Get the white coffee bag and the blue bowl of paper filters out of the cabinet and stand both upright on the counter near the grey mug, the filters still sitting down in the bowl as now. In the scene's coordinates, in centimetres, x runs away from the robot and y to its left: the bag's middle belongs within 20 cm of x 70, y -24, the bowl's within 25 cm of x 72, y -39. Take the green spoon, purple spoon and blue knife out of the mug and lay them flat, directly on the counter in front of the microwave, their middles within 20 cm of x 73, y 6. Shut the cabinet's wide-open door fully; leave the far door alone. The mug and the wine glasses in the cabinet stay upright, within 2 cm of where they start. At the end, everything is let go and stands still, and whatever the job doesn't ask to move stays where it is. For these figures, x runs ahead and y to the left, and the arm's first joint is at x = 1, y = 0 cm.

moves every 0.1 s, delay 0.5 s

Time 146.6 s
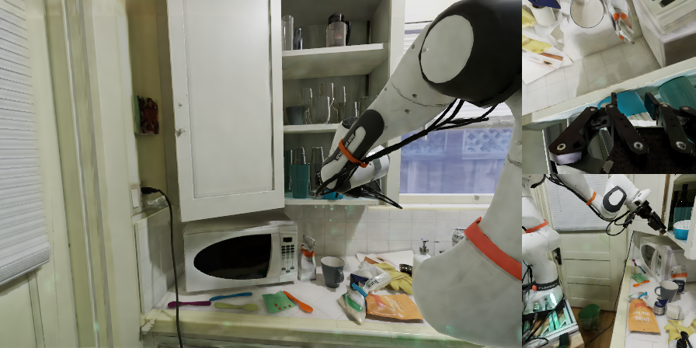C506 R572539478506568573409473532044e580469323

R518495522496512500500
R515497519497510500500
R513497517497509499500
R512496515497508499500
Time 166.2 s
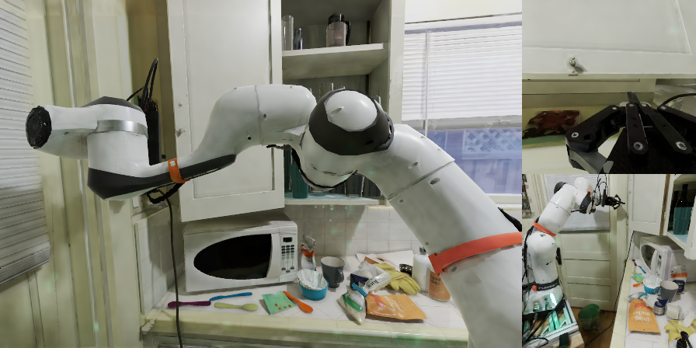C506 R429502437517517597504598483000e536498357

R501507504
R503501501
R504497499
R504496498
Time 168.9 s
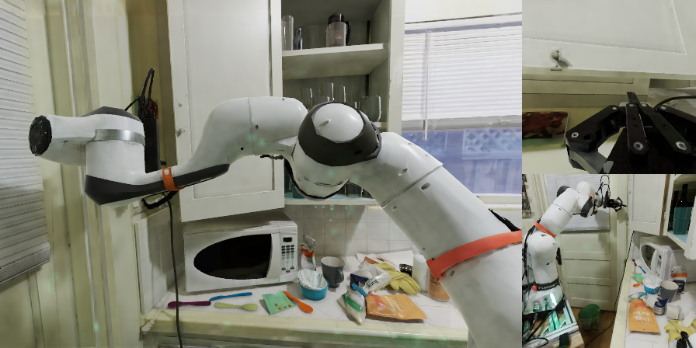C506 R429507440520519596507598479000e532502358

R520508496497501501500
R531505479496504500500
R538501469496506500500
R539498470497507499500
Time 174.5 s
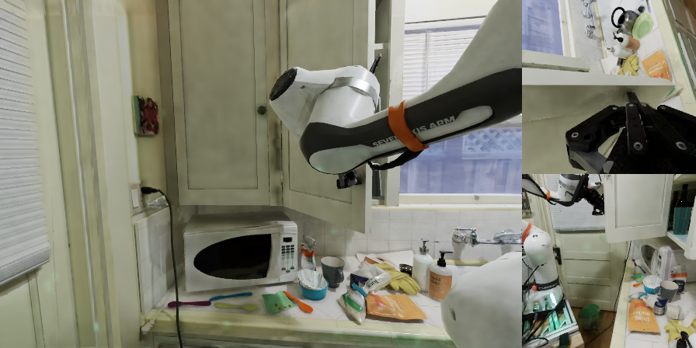C506 R569521409561558554476579443000e604484279

R523484536500497498500
R523484540500497498500
R526484545500497499500
R520483541501497499500
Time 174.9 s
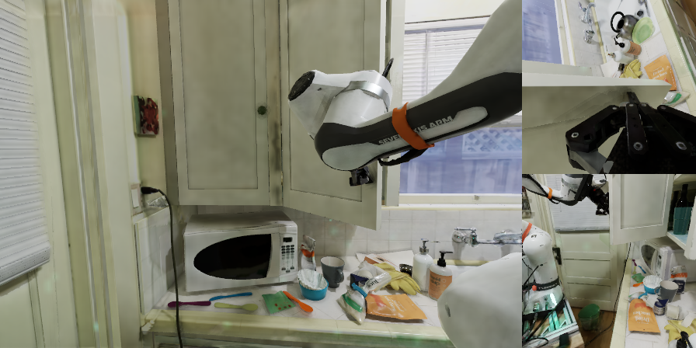C506 R580521414561560551472577443000e603484279

R520482544501497498500
R519480548501497498500
R521479553501497498500
R517479548501496498500
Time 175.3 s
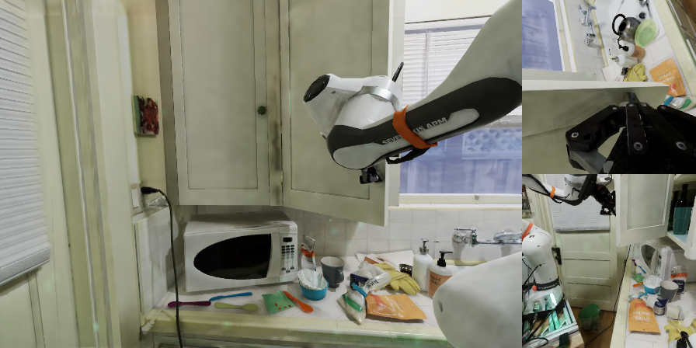C506 R589521421562561550470577443000e600483280

R517480552501496498500
R517480555501496497500
R519479559502496497500
R515480553502496497500
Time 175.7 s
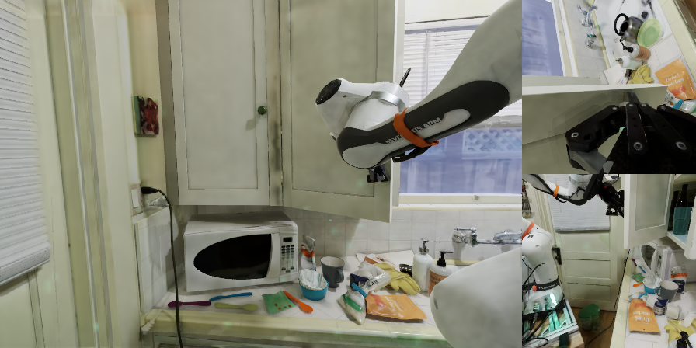C506 R597522429562562549468576443000e599480284

R515480556502496497500
R514480559502495497500
R514480561502495497500e488486547
R515481564503495496500e488486550
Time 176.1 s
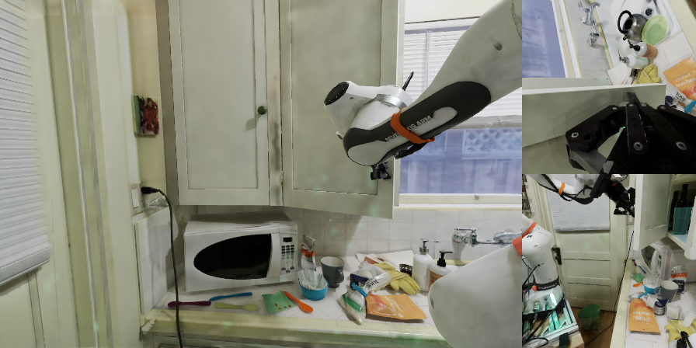C506 R604521438561563549467576444000e597476291

R514481565503495496500
R509482554502495496500
R506482552502495496500
R505482549502494495500
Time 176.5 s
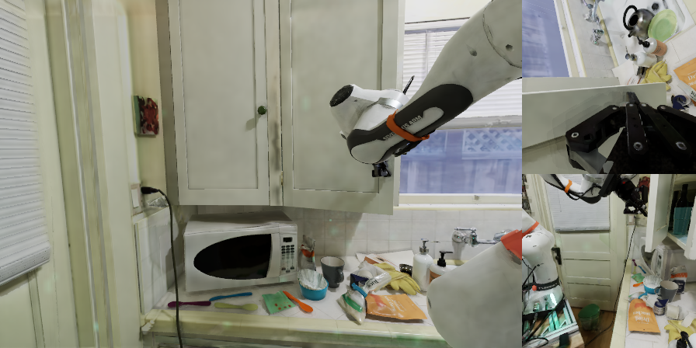C506 R609521448560563549466576445000e595473299

R503482542502494495500
R503483540502494495500
R502483539502495496500
R501484535502495496500
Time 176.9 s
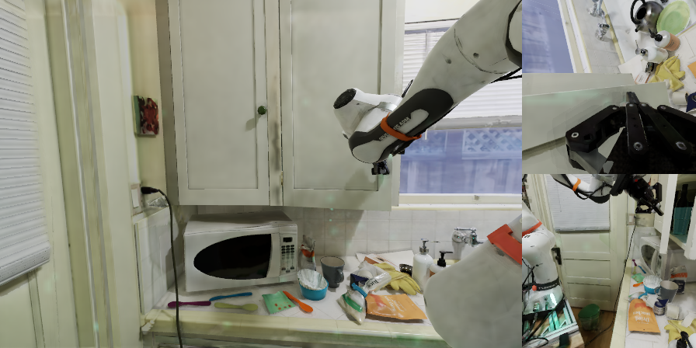C506 R614520460560562551466577446000e593470309

R501484534502495495500
R500484533502495495500
R500484532502495495500
R500485530502495495500
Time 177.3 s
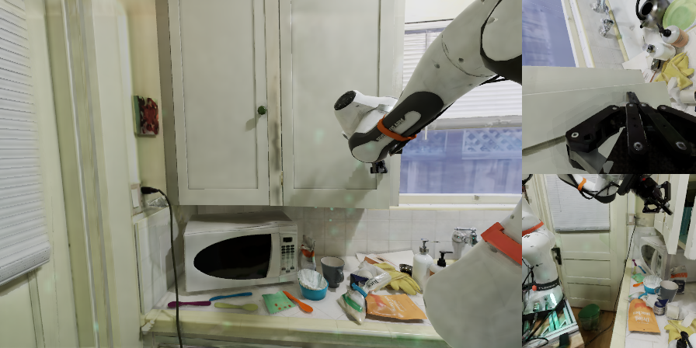C506 R616520466559562552467577446000e592469315

R499485530502495495500
R499485531502495496500
R498485530502495496500
R498485528501495496500
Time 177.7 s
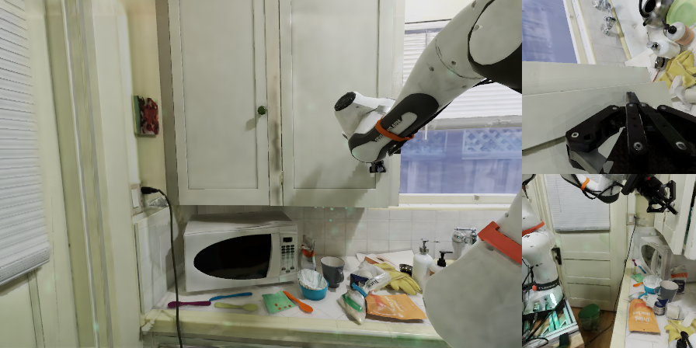C506 R617519470559561553467578447000e592469318

R497486525501495496500
R497486523501495496500
R497486522501496496500
R496486521501496496500
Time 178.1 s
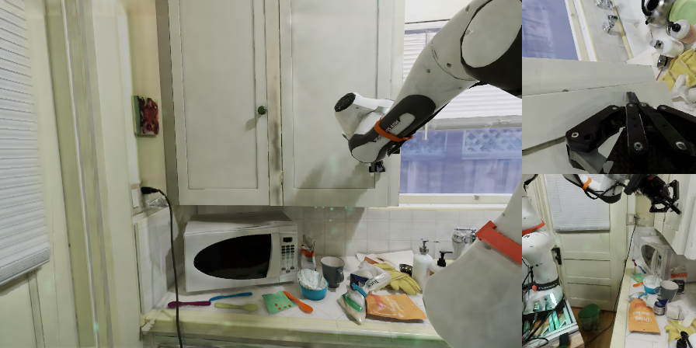C506 R617519473559561553467578447000e591469320

R497488518501496496500
R497492514501497497500
R498494511501498498500
R498494511
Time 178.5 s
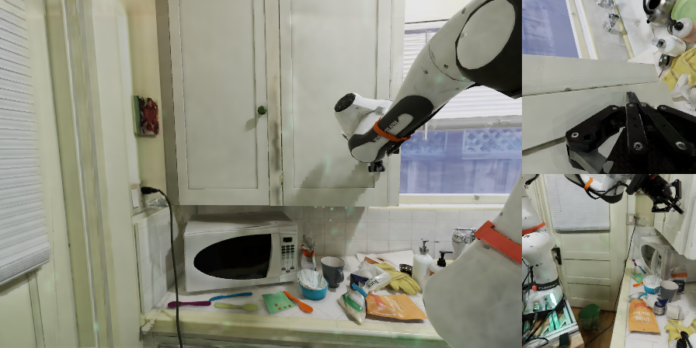C506 R618519474559561554468578447000e591469322

R497494511
R492489501502499498522
R487485491502499499522
R482480481502499499540
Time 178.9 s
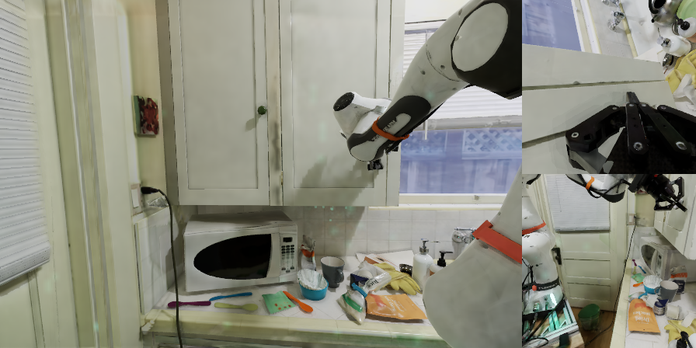C506 R617517476559560555471579446000e591469323

R479474473503499499531
R483478475502499499522
R485484469500500499535
R487492465499501499526
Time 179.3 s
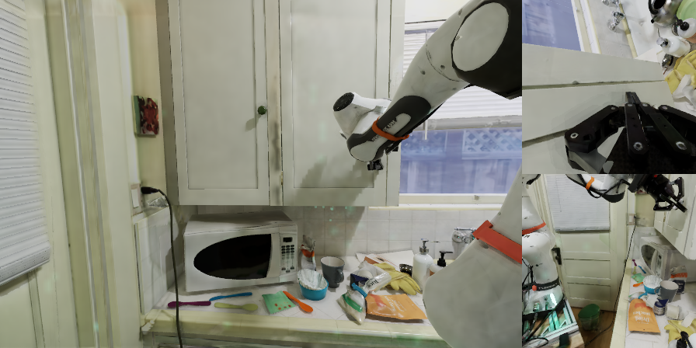C506 R617518476559560554471578445007e591469323

R487496464498501500522
R489499468498501500516
R490500470498502501529
R491501471498502501521
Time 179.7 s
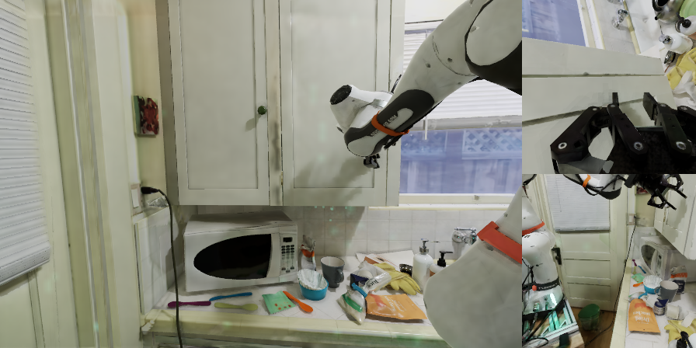C506 R613511473558558558473580447042e591469318

R491501472498502501520
R491501473498502501510
R492501474
R492502474498502501500
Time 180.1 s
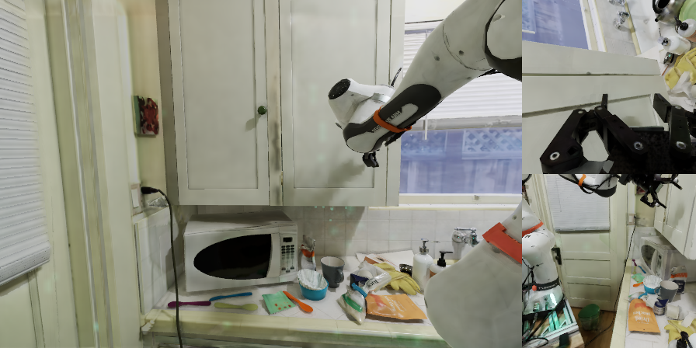C506 R610508468558557558474581448067e592469313

R492502475498501501500
R493503476497501501500
R494504479497502501500
R496505481497502501500
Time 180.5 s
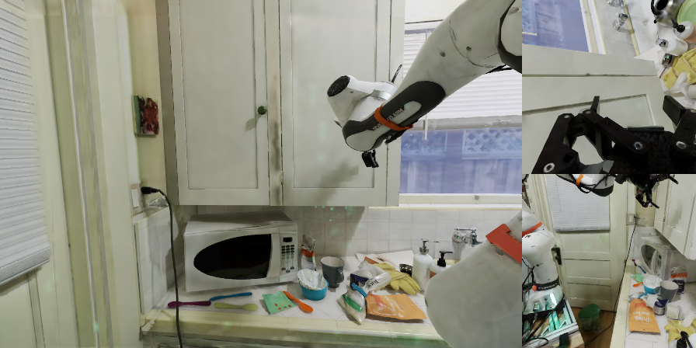C506 R609506465559556558474581448088e592470310

R496505483498502501500
R496506484
R496505484
R496504486
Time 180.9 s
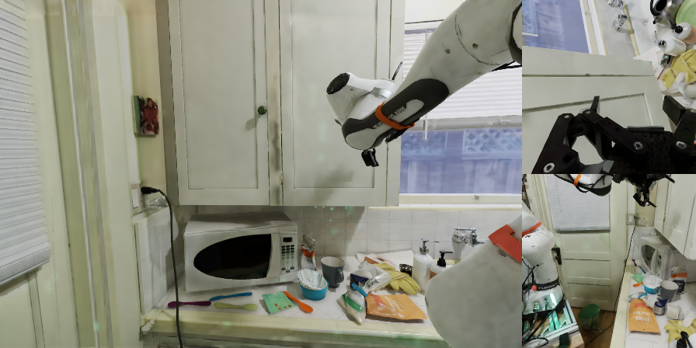C506 R607506463559556558474581448088e593470308

R497502490
R499501494
R500500498
hold
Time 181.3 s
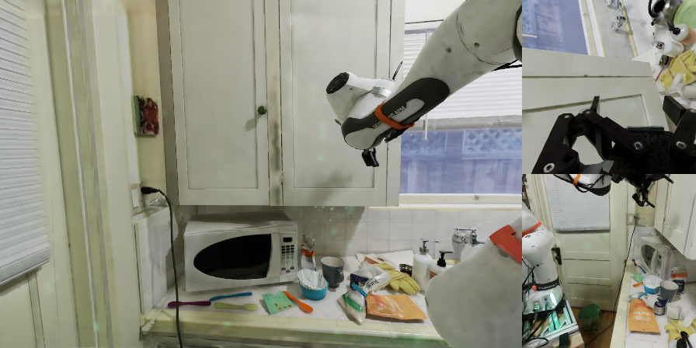C506 R607506461559557557473581447088e593471307

R501500502
R501500502
R501500502
R500500502
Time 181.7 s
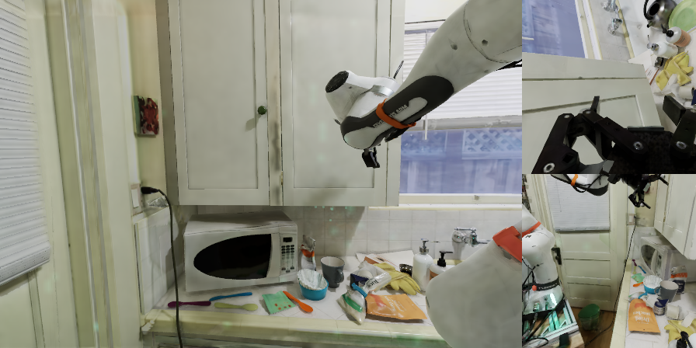C506 R606507458559558556472580447088e593471305

R500500502
R500500502
R500500502
R500500502
R500500502
R500500502
R500499502
R500499502
R501499502
R501498502
R501498502
R501499502
R501499501
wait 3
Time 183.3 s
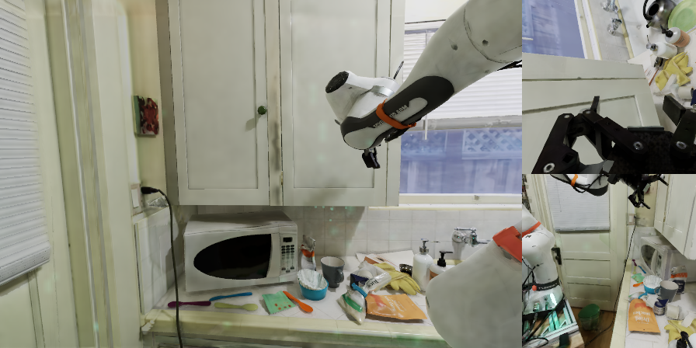C506 R606507458559558556472580447088e593471305

hold
hold
hold
hold
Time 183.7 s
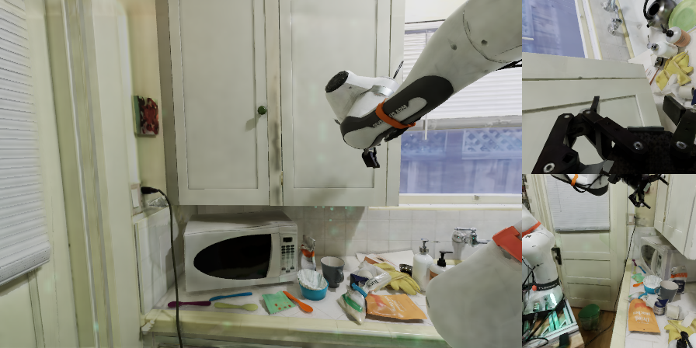C506 R606507458559558556472580447088e593471305

hold
hold
hold
hold
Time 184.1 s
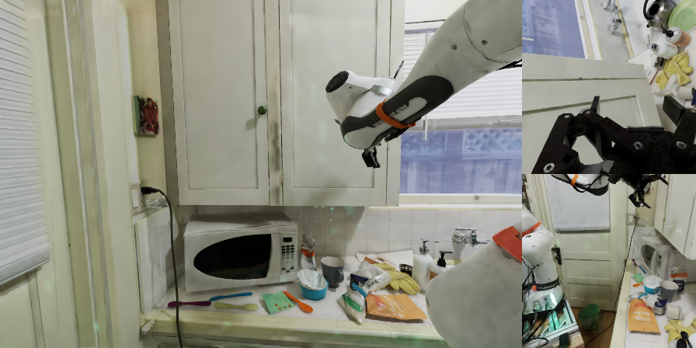C506 R606507458559558556472580447088e593471305

done
